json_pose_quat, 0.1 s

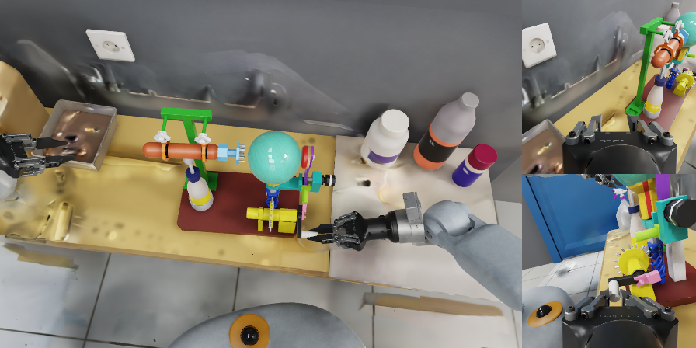R 363 -189 80, 21 93 -30, 92 -29 -26, 16. L 602 295 255, 28 -77 -57, -94 -34 0, 40. Camera 84 -4 991, 45 -10 -89, -23 -97 0
{"right": {"position": [0.363, -0.189, 0.080], "rotation": [0.430, -0.693, -0.410, -0.408], "gripper": 0.016}, "left": {"position": [0.602, 0.295, 0.255], "rotation": [0.264, 0.726, -0.509, 0.379], "gripper": 0.040}}

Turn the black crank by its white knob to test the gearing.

{"right": {"position": [0.362, -0.189, 0.084], "rotation": [0.433, -0.691, -0.411, -0.408], "gripper": 0.000}, "left": {"position": [0.602, 0.295, 0.254], "rotation": [0.263, 0.726, -0.510, 0.380]}}
